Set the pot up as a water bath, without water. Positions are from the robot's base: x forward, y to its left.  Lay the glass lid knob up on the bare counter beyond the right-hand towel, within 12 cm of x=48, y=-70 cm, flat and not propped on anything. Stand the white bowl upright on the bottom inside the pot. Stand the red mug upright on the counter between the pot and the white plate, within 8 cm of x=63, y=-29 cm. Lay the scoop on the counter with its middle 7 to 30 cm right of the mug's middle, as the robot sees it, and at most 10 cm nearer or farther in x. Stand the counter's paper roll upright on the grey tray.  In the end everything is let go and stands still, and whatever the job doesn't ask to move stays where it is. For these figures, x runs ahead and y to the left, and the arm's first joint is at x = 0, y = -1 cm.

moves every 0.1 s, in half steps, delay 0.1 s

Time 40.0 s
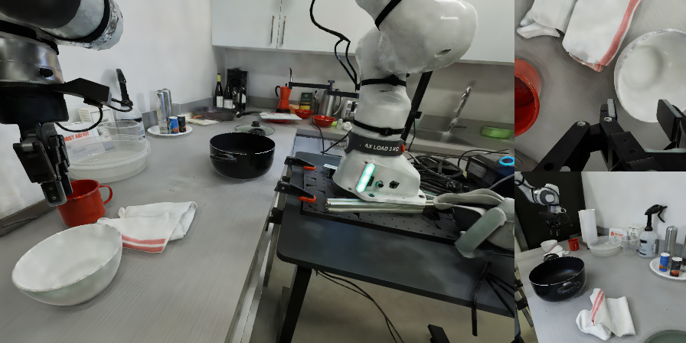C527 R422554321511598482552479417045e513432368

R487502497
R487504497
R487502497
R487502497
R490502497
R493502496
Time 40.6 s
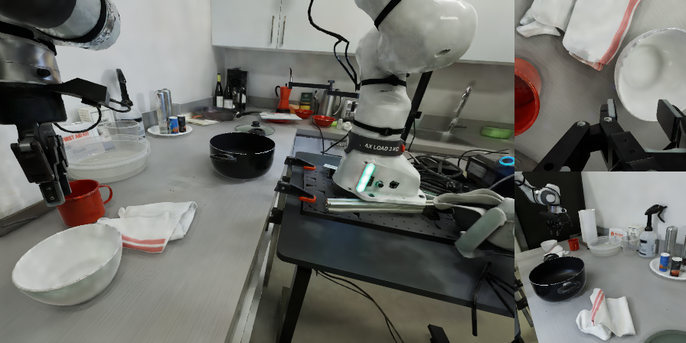C527 R421555321512598481551478417045e512432368

hold
hold
hold
hold
hold
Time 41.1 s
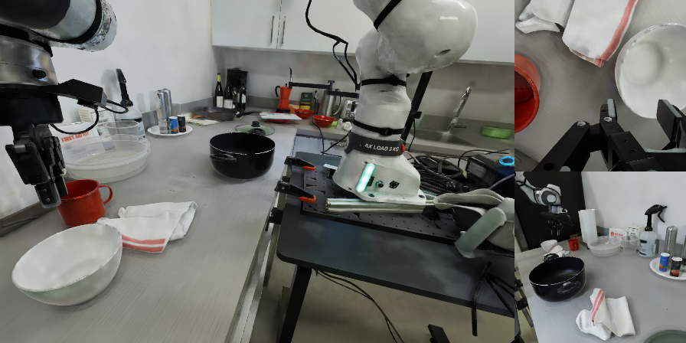C527 R420555321512597481551478417045e511434368

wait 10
R508526506
R514554511
R517576511502500501495
R510586510500502503495
R504580508
R497568503
R494556501
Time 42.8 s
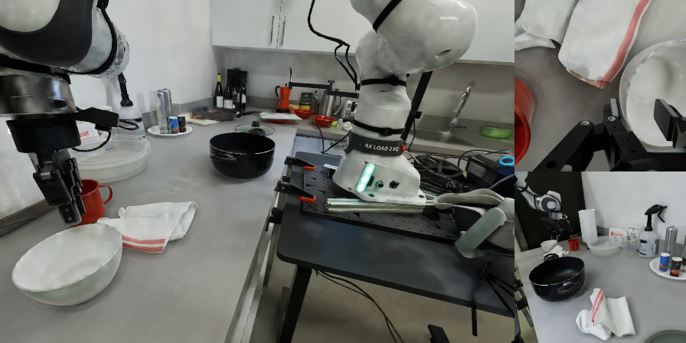C527 R424566321514597481551477417039e509437368

R491546498
R491538498
R491534498
R490532497
R490532497
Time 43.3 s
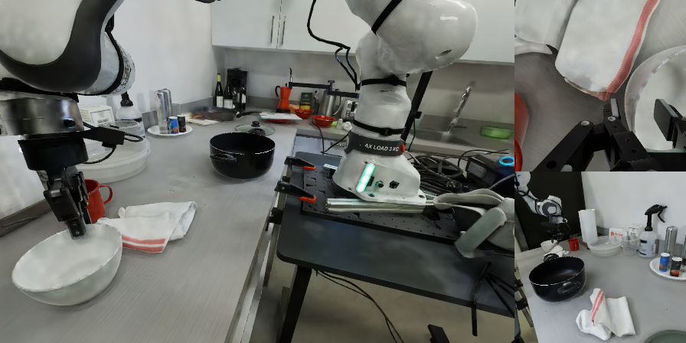C527 R425572321514597481550476417039e507440368

R488526498
R488524498
R487524500502498507500
R486520501502498507500
R486518501
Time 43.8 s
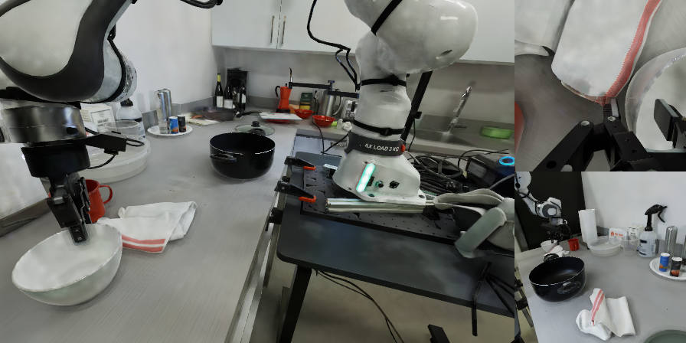C527 R425575321514597481550476417039e506441368

R485516503503500505460
R486514504503500505460
R485514503503500505463
R487512503502500504474
R492510501500500503484
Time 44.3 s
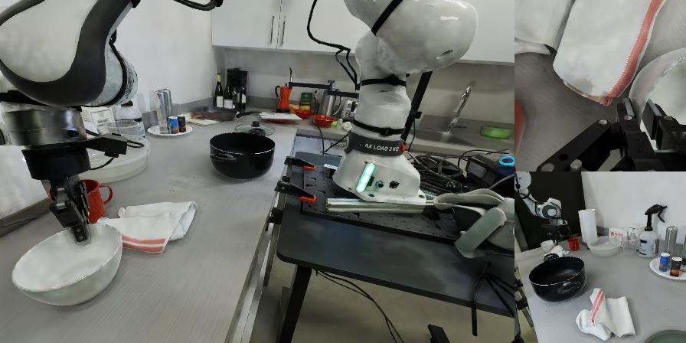C527 R425576321513597481551477417010e506441367

R492506501502500501495
R493504502502500501495
R493504502502500501495
R496504502
R496504502
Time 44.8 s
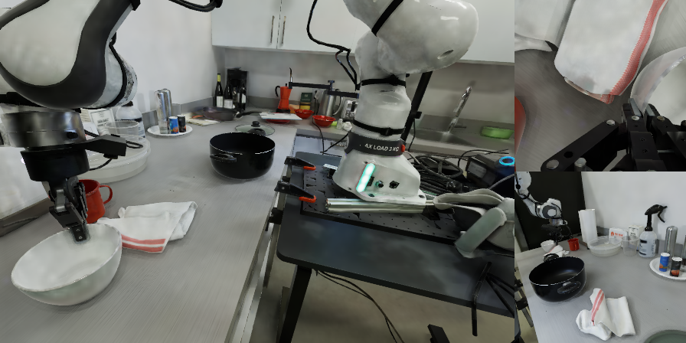C527 R424576321512598482551478417005e506442367

R496504502
R497464500
R499422502
R502382501
R509344505
R528328523
R536362522499502494495
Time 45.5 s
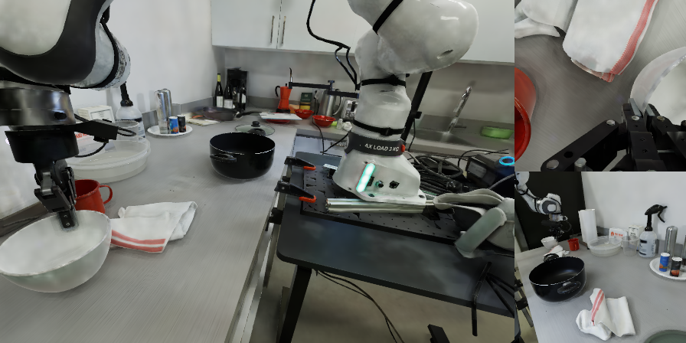C527 R421566321509598482553480417005e508437367

R552372538498504493495
R566382555498504493495
R576378568496504492495
R569398552496502492495
R561424530495500493495
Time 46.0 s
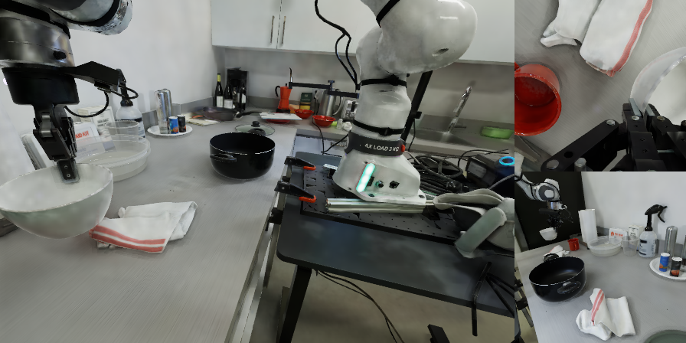C527 R423547329509598484552482416005e517426370

R552450506495500493495
R548468493492498494495
R542474490492498494495
R536474491494500495495
R529472496495500496495
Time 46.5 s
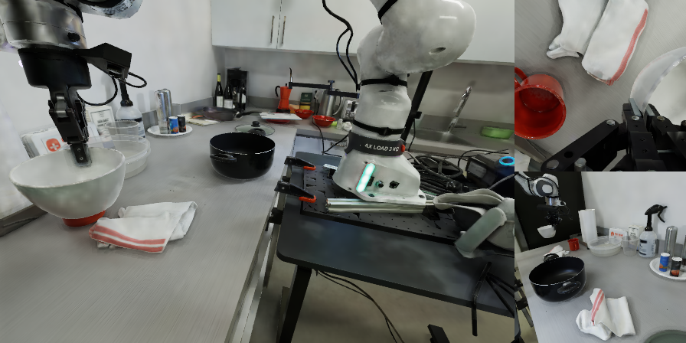C527 R427542332510598483551480417005e522422372

R520476501
R512484502
R503494503
hold
R496508499
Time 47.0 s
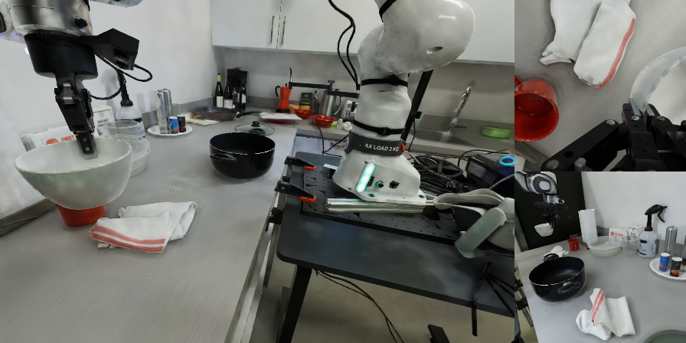C527 R430538332511598482551478417005e525419373

R494508498
R494506498
R493506496
R493506496
R493504496
R493504496
R491502498
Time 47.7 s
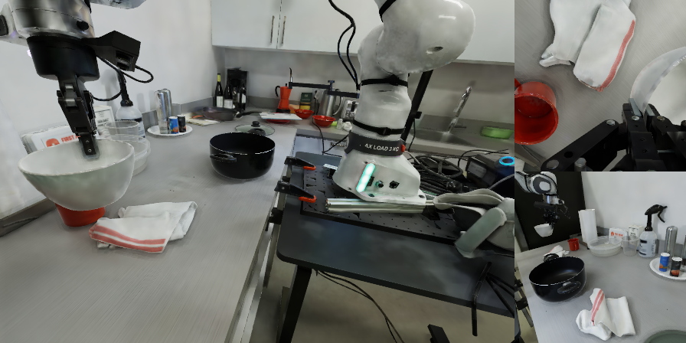C527 R431539332512598482551478417005e525419373

R491500498
R491500498
R494500498
hold
hold
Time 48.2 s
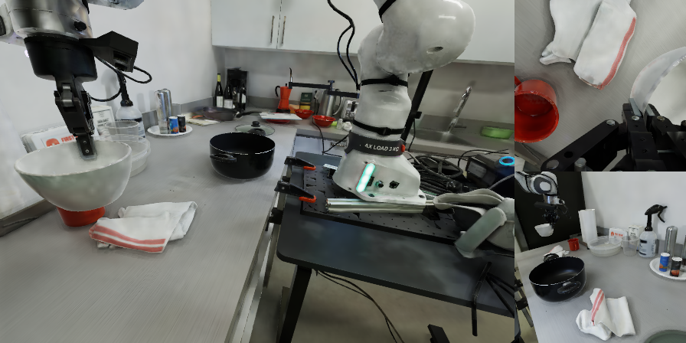C527 R430539332512598481551478417005e525419373

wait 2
R514500527500502500495
R528500551500506500495
R540500577500508500495
R555498594500510500495
R564492602502510501495
R568486600502510501495
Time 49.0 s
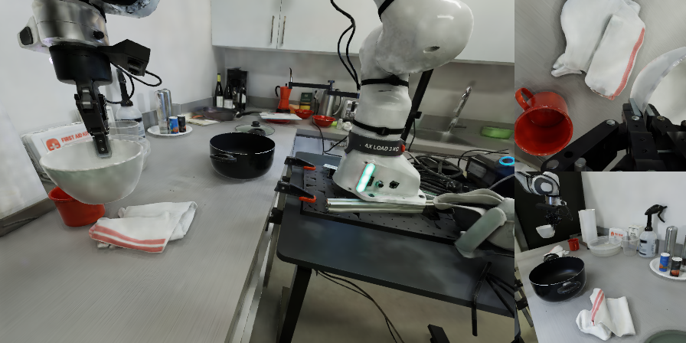C527 R432541340512597480548477415005e526418376

R572484595502510501495
R573486594502510501495
R573486594502510501495
R573488594502512501495
R573488594500512503495
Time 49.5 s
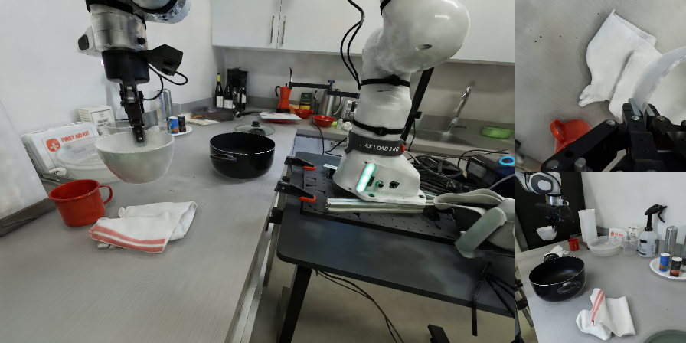C527 R440541357511597480543477413005e534413379

R571490593500512503495
R571490593500510503495
R570488591502510501495
R571488590502510501495
R570488588500510503495
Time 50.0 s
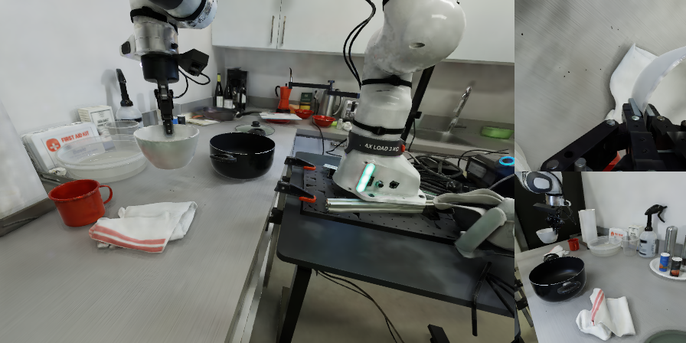C527 R449541374510597479537477410005e541409382

R570490588500510503495
R570490588500512503495
R568490587500512503495
R568490584500512503495
R568490584500510503495
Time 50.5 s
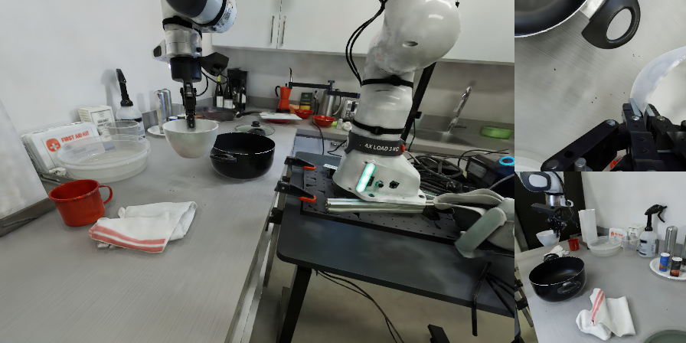C527 R458541391508597479531477408005e547407385

R568490584500510503495
R568490584500510503495
R566490583500510503495
R568490582502510501495
R568490582502510501495
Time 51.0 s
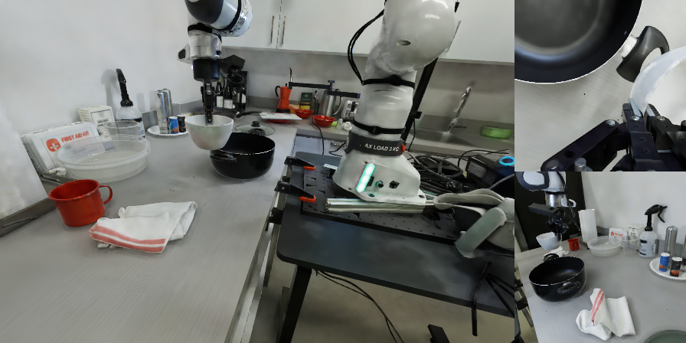C527 R467540407507597478525477406005e552406387

R568490582502510501495
R569490583502510501495
R571492584503508500495
R571492584501508498495
R570494581501508498495
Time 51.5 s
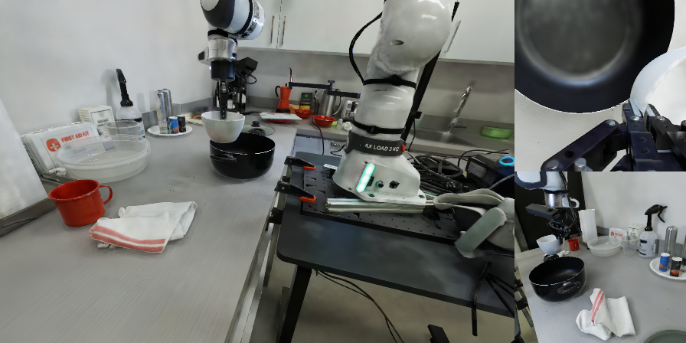C527 R475540424504597478519478404005e555405390

R570496581501508498495
R569508577500508497495
R567522573500510497495
R557548560501506496495
R546570548
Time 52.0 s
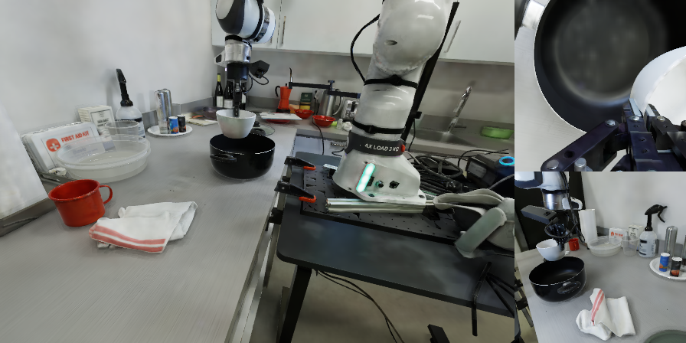C527 R484542439501598478512478403005e556406393

R531590531
R521600515
R515604507
R512598502
R507574501
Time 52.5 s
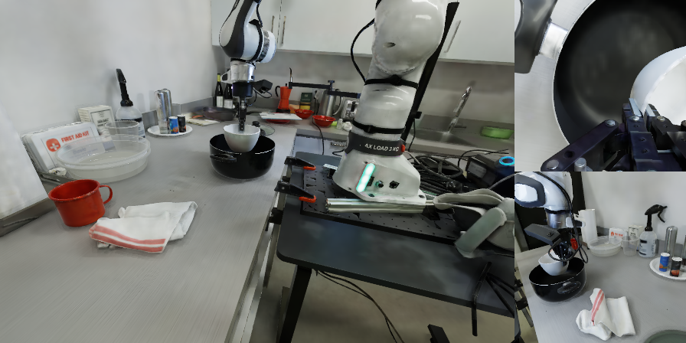C527 R488557444503598479511479403005e547410399

R504560501
R503550503
R503542503
R505538504
R506532502
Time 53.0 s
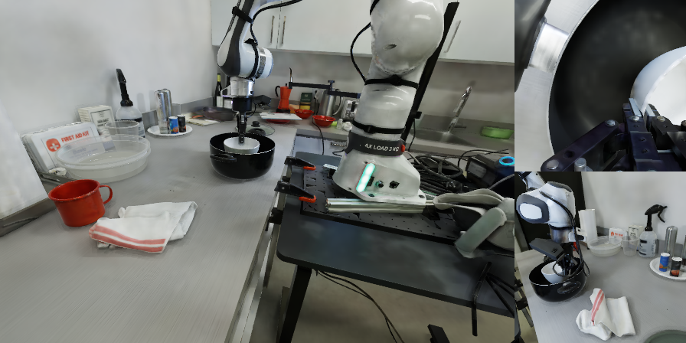C527 R488569444504598479512479403005e539415403

R506526502
R506522502
R506520502
R506520502
R507518501
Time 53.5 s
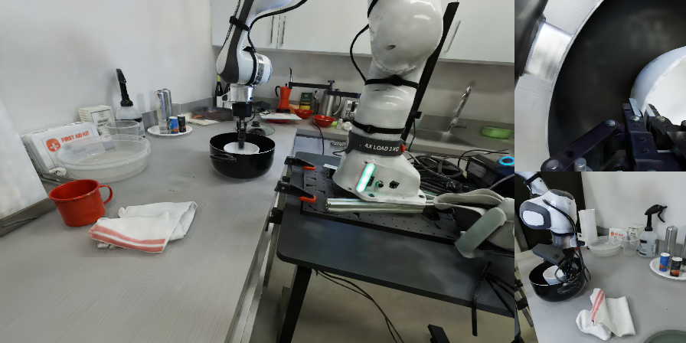C527 R488573444504598479512479403005e536418405

R507516501
R506510499
R506506499
R506506499
R507506501
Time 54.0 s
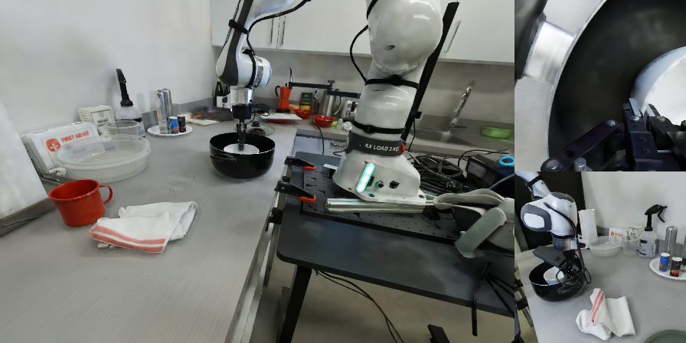C527 R488575444503598479512479403005e535419406

R508506499
R508504499
R508504499
R506504499
R506504499
R506504499
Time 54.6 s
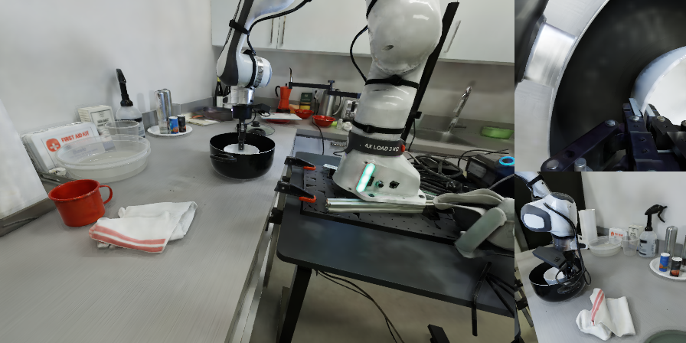C527 R488575444503598478511478403005e535419407

R506504499
R506504499
R506504499500500500527
R506504499500500500527
R506502499500500500525
R503498497500500500515
R494448498500500500505
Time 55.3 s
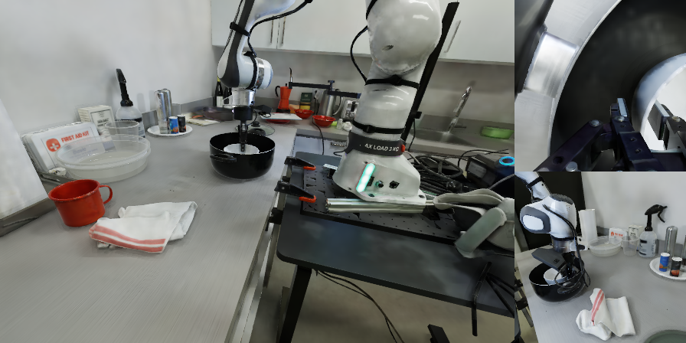C527 R490576444503598479511478403029e535419407

R491398498
R488356493
R490326484
R497360482
R491394461
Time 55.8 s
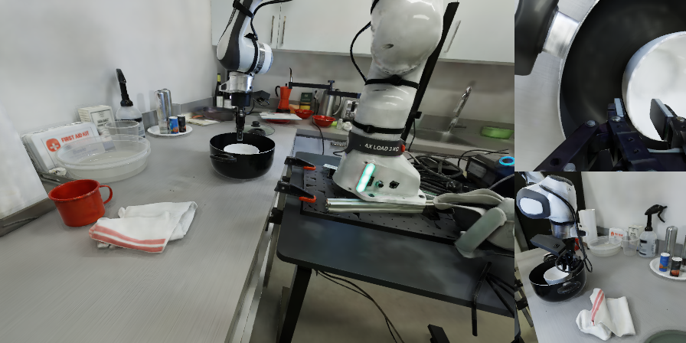C527 R486561445501598479513479403032e542413402

R485430443502504494500
R472460427504502493500
R462476417504502493500
R458486416505502494500
R454490421507502495500
